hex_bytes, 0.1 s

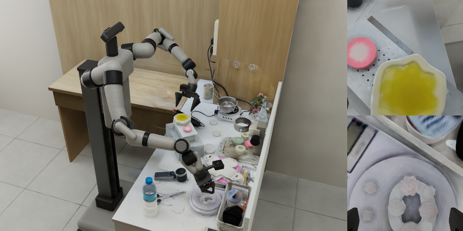R 163 1192 1172, 46 88 12, 26 0 -97, 71. L 58 1075 1652, -36 70 -61, -87 -1 50, 90. Camera 1310, 0 56 83, 100 0 0

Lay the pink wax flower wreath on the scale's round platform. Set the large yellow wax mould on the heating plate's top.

done
